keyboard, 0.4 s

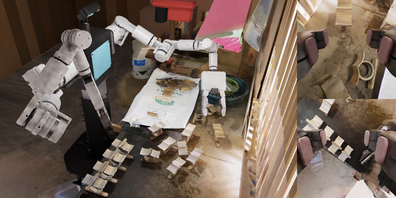R -177 802 922, 28 96 -9, 27 -17 -95, 101. L 422 1044 1347, -1 75 -66, -100 -1 0, 102. Camera 1161, 0 56 83, 100 0 0

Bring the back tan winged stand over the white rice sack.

L> r3 s2
